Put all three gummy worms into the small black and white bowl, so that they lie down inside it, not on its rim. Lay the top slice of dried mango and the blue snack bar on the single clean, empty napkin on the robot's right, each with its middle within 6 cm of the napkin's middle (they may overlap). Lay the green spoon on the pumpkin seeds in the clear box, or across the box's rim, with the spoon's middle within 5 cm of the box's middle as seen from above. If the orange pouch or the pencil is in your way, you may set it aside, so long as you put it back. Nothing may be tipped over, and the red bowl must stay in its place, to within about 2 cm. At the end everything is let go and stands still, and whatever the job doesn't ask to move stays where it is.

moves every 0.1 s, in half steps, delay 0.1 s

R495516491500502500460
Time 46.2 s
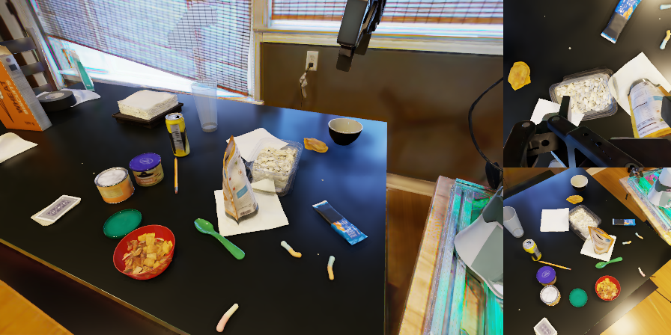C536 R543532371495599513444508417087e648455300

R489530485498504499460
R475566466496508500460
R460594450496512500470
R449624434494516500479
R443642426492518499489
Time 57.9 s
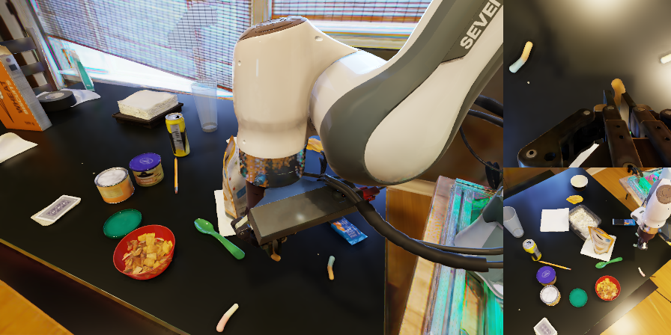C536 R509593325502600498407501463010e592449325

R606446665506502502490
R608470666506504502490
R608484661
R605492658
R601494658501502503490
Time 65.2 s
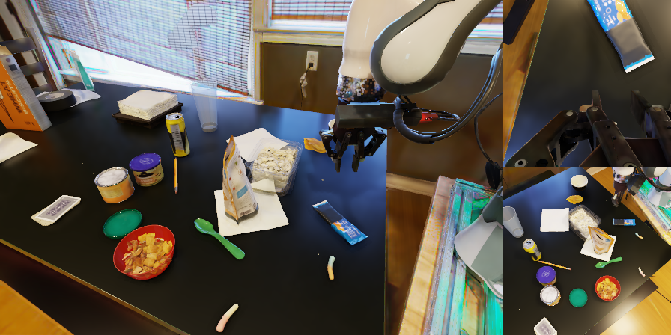C536 R552592369503600498400503507034e617445321

R448514322504528501500
R449526325504528501500
R454556344503526503500
R457584365504524506500
R471606406500520504500
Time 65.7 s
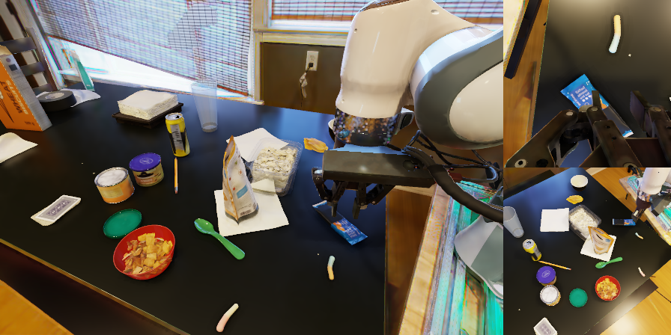C536 R541596334502600502402502522034e615446316

R480620436497514503500
R488608465496510500500
R490592481492508499500
R487562484491508501500
R484536487490506503500
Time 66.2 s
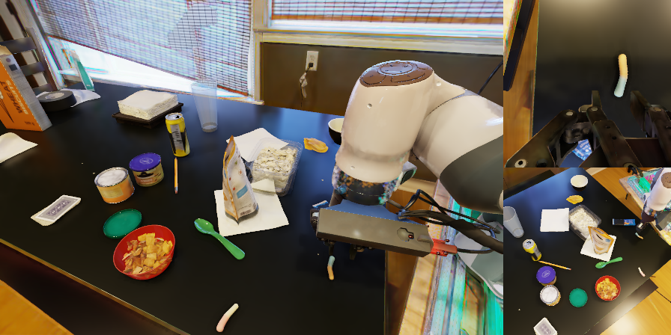C536 R541611328502600503403502526034e596448325

R481520488494504504500
R484510487
R487506489
R489506489
R492506488
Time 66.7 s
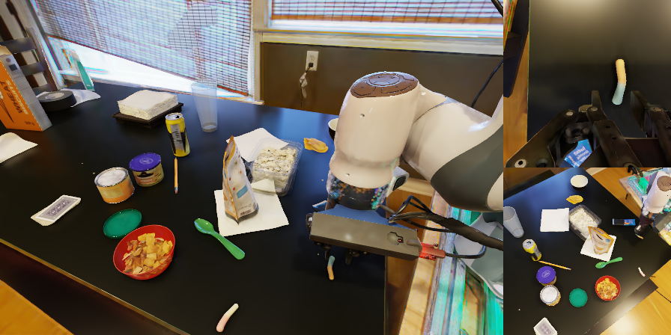C536 R539613327501600501404501527034e590449329

R495506491
R498504495
hold
hold
hold
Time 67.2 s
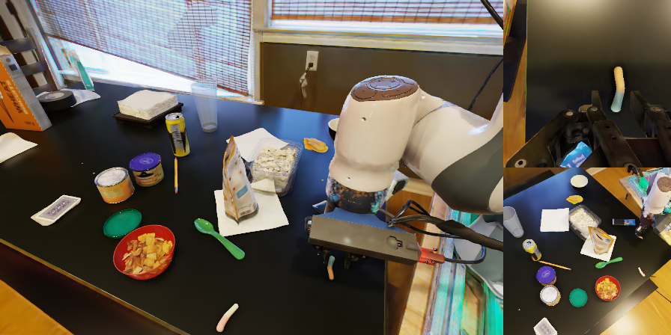C536 R539614326501600500404501528034e588450330

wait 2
R496506499
R491516496
R489522496500502500500
R490528494
R493526495
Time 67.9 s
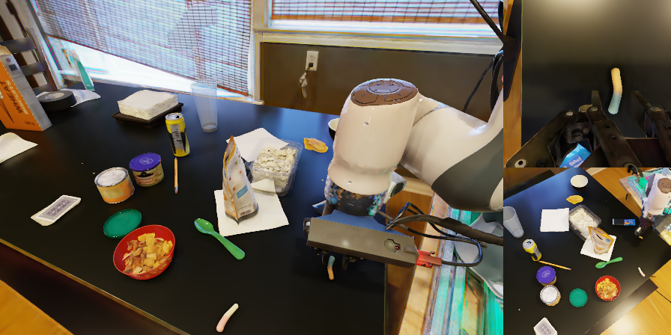C536 R538616326500600501404500528034e586451331

R495524496
R497518497
R499514497
R499508497
R498504499
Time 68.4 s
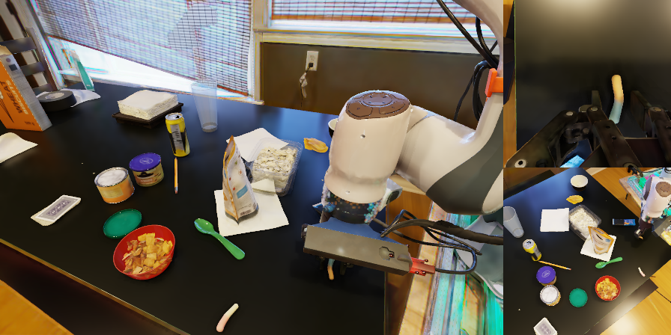C536 R538619325501600500404501528034e581453331

hold
hold
hold
R500500500500500500465
R500498500500500500465
R501498498500500500468
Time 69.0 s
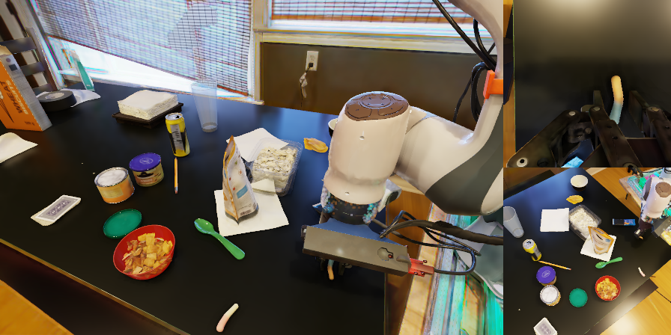C536 R537619325501600500404501528021e581453331

R501498498500500500478
R500498500500500500488
R500498500500500500489
R501478498500500500490
R501460498500500500490
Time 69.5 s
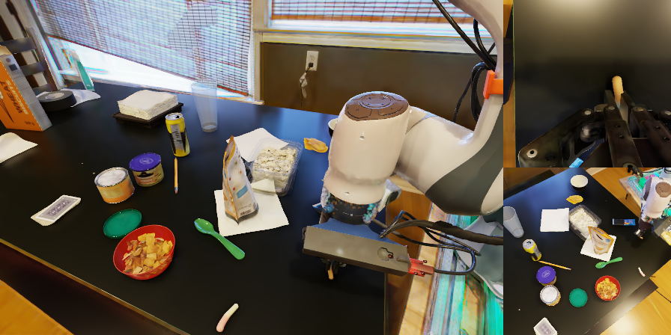C536 R537619325500600500404501528009e583453330

R502432505
R509408516
R520422521505498498491e625458412
R528440522507496499491e602468422
R531462519507496499491
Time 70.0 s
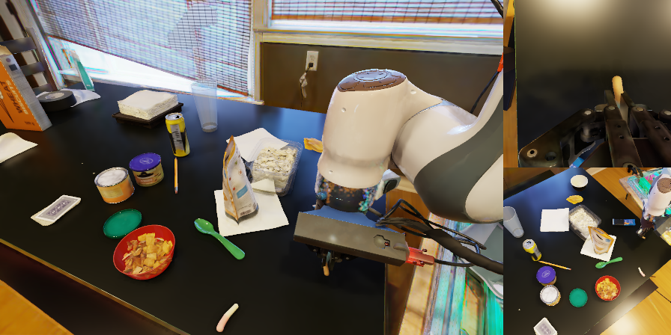C536 R533609323499600498405500530009e591449326

R530480521505496498491
R529492518
R524496516
R521496513
R515496510
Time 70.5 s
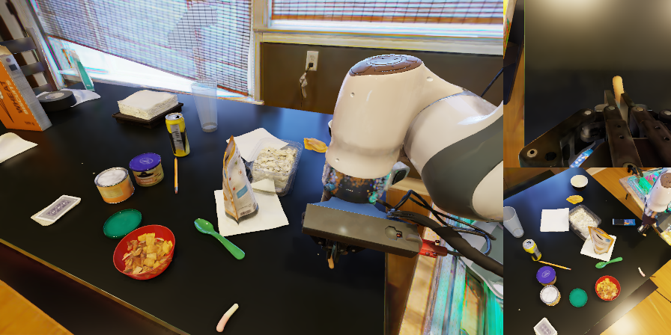C536 R536607324500600499404500529009e598447321

R510496506
R505496504
hold
hold
hold
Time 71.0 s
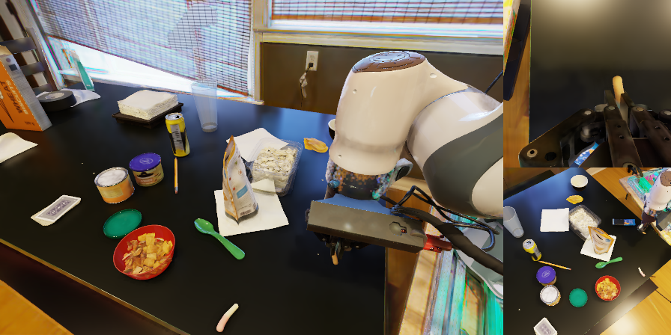C536 R537606326500600500404500528009e600447320

hold
hold
R501482503
R502464505
R510436539500494500491
R516414569502490501491
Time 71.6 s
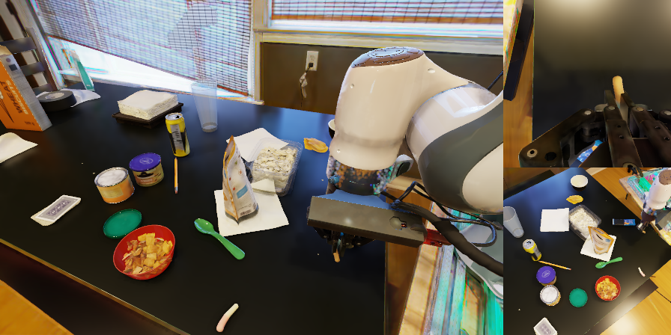C536 R539604327502600499404502528009e604446318

R530414613502484501491
R543426646501480503491
R556452667503478503491
R565474679503476503491
R566490681504476501491
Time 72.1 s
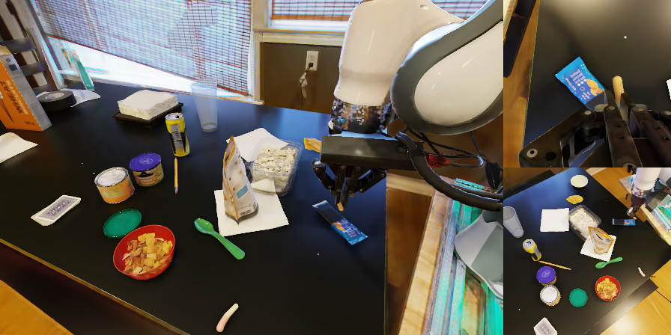C536 R545592353500600499401500517009e618446313

R565500679503474499491
R559504681501474498491
R550506683501474498491
R546510688499474497491
R546516693500474496491
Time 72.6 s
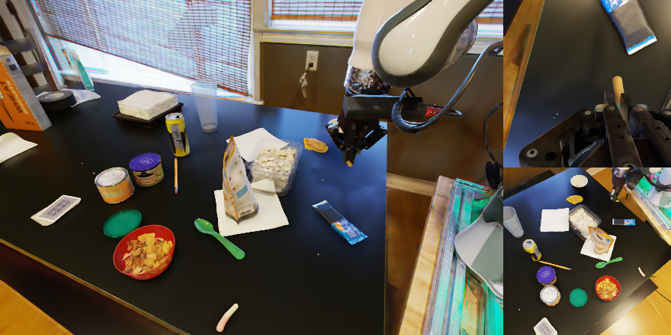C536 R558589385498600500400498502009e616445321

R550520694500474496491
R552522695500474494491
R555522696499474493491
R556522699499474491491
R558524700499474491491
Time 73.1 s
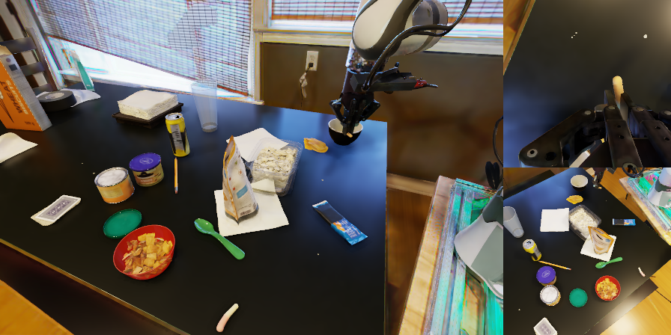C536 R568588418497600501401497487009e609447338

R558528702499474493491
R549566670497478492491
R538602642496482494491
R521628592496488494491
R507638559498494495491
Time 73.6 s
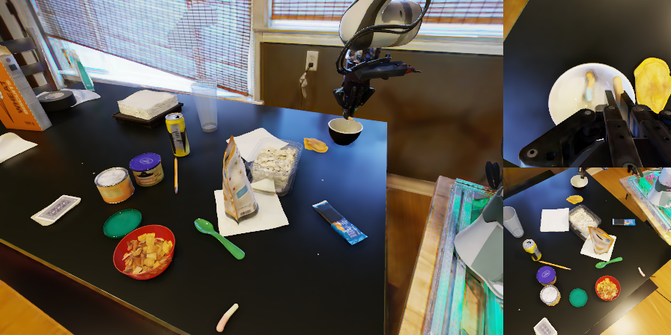C536 R577595445499600500403499474009e602454357

R498618538
R493592527
R497558525
R501532524
R504518523
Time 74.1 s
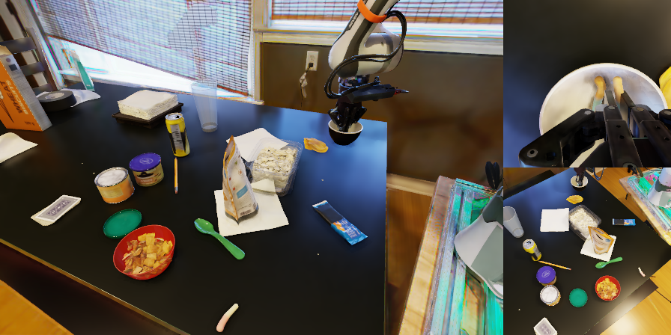C536 R577610447500600498404500473009e597461369

R503514520
R503514519504500500514
R502516516503500499514
R503516514503500499514
R503514510502500501505
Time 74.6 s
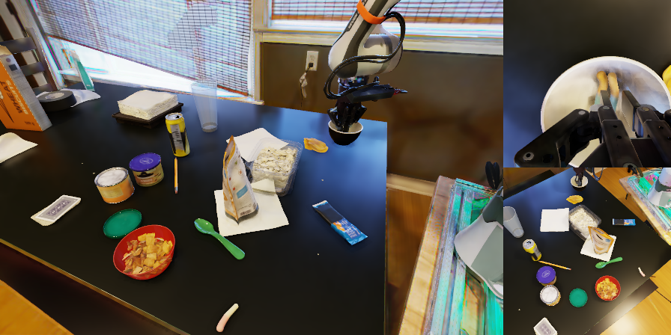C536 R577610449500600500404500473020e597462370

R501510507
R501504503
hold
R498496499
R498496499
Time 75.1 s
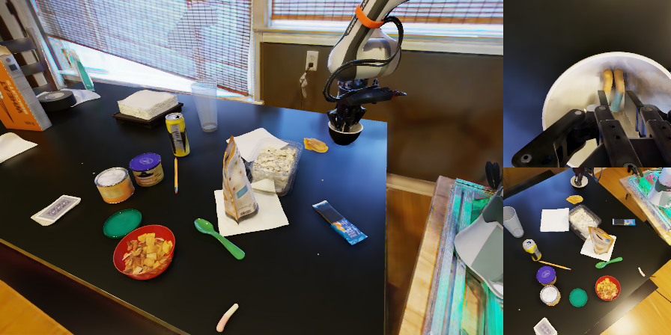C536 R577612450500600500404500473022e597463371

R499496497
R499498497
R501498496
R501498496
R501498496
R501498496
R501498496
R501498496
R501498496
R501498496
R501498496
R501498496
R501498496
R501498496
R499498497
R499498497
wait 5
R500480500
R500458500
R492412499495496496500
R486372497492494493500
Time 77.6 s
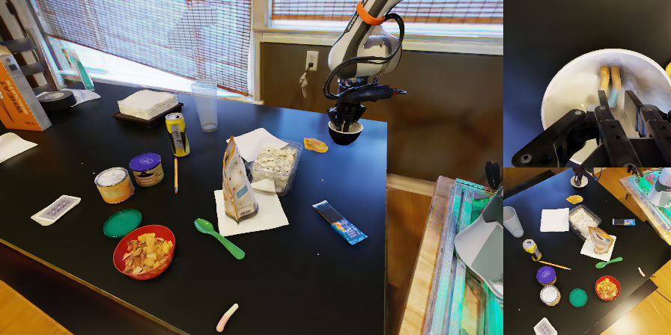C536 R576608450499600500404499473022e597462369

R442366500478478480540
R403376506462464470540
R368430512448454462538
R394478522461464467528
R398528535459464467520
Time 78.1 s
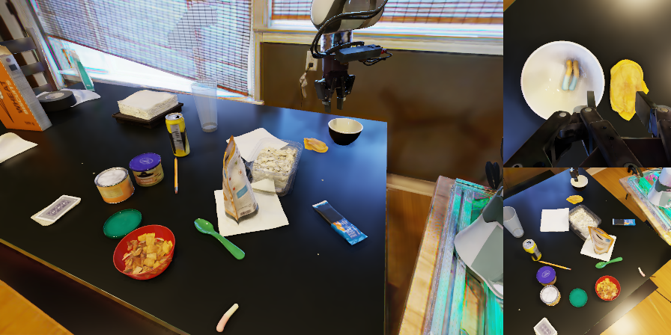C536 R559584445511597480412500453053e595461366

R436552537466472471511
R460596531467474474500
R477632521468474477500
R503642510478480480500
R519638506487486484500
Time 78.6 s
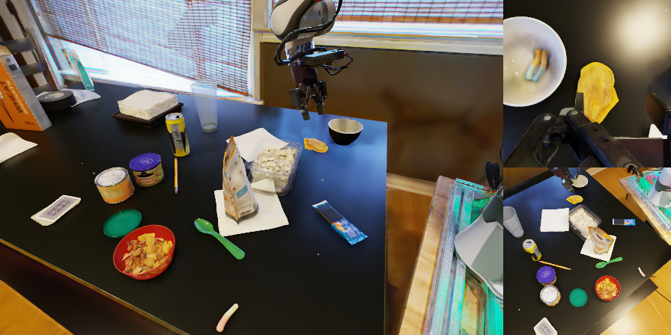C536 R549598444526589462421497439064e584475378

R525606508494492487500
R525574514502494490500
R517542522505496493500
R512522524507496494500
R510514523507496494500
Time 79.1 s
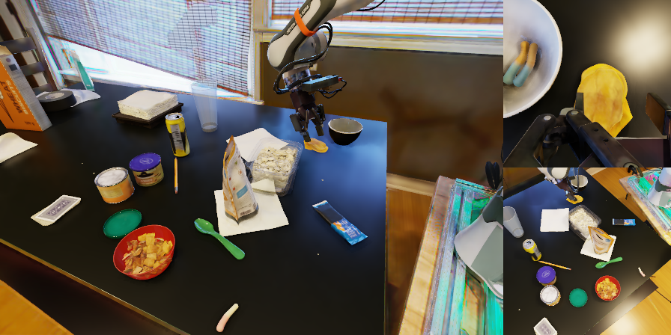C536 R552611442529587459422497438064e581484384

R509512521505496493500
R509512521505496493500
R510512519505496493500
R508512518505498493500
R504512512
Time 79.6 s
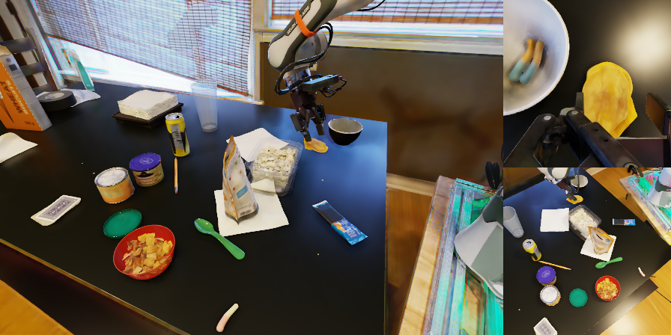C536 R553611444531587461423498436064e581485384

R501512509
R500508504
hold
hold
R498496499
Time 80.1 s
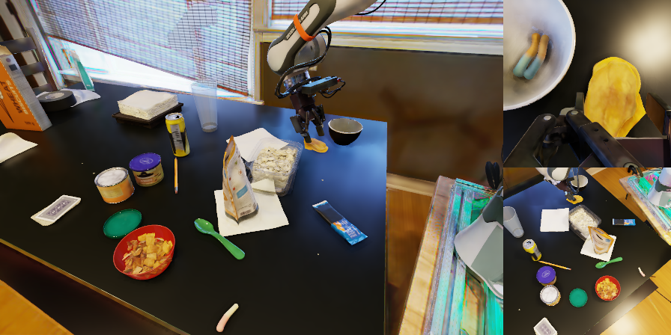C536 R553613445532587462423500436064e580487385

R499496497
R499496497
R501496496
R501496496
R503496497
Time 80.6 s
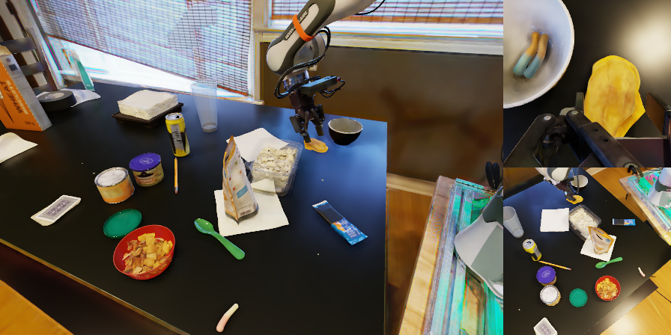C536 R553613445532587462423501436064e580487385

R501496496
R501498496
R501498496
R501498496
R501498496
R501498496
R501498496
R503506497
R503516497
R505522498
R504528500
R504530500
R503532499
R503528499
R503524497
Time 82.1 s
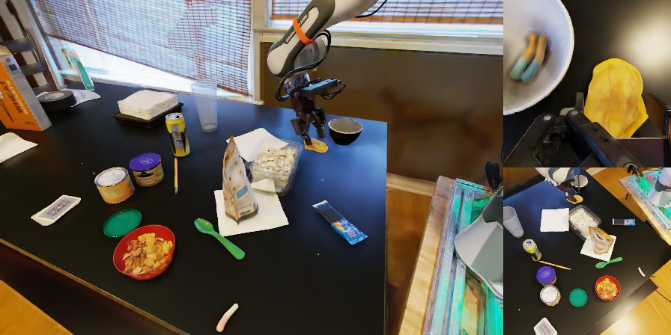C536 R554615444533586461423501436064e580487385

R502520501
R501516503
R500514504
R500514504
R500512504
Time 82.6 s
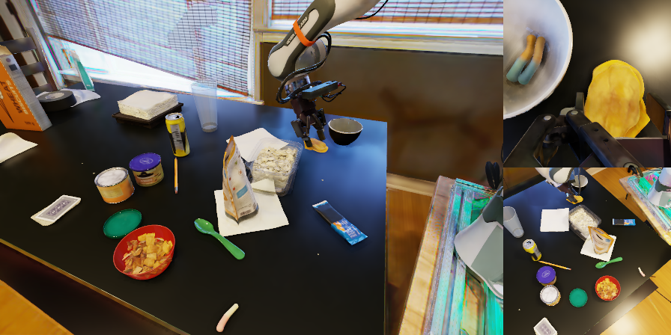C536 R554617443533586461423501436064e580487385

R501512503
R501510503
R501506503
hold
hold
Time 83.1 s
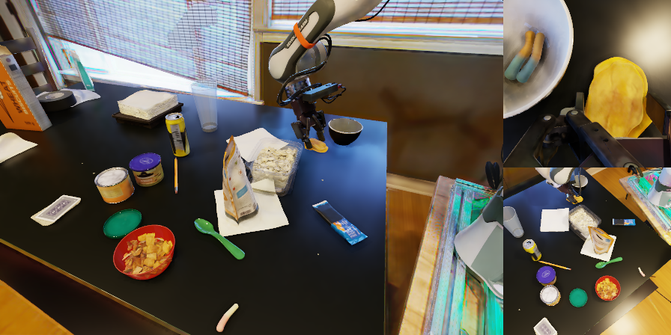C536 R555618443532587462423501437064e580488386

hold
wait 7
R497498501499500502460
R498498499499500502460
R500498500500500500460
R506502500498500499460
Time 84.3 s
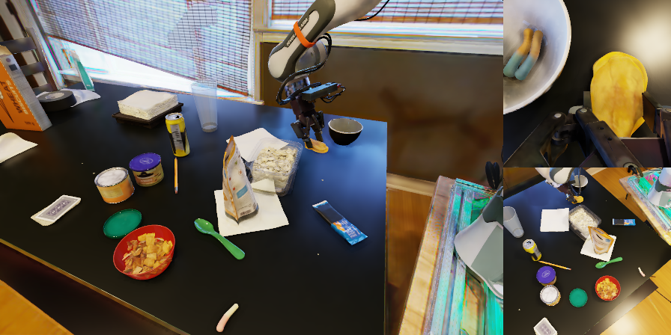C536 R554618444532587462423500436048e580488386

R506502500498500499460
R506502500498500499460
R505482498498500499460
R505464498
R503434497
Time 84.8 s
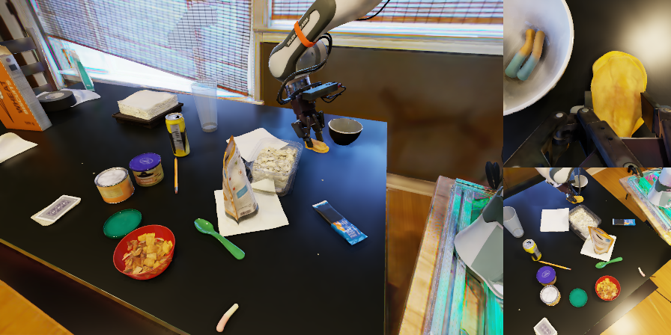C536 R554617444531587462422500437048e581487385

R501408496
R499418493
R497440492
R498466488
R501484486
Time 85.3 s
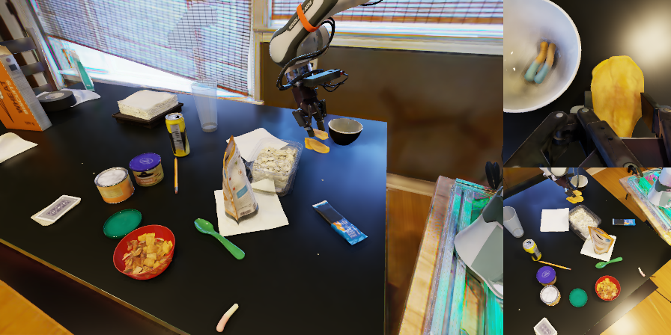C536 R554607446531587462422501437048e582483384

R502490484
R502492484
R500492485
R498492488
R499492493
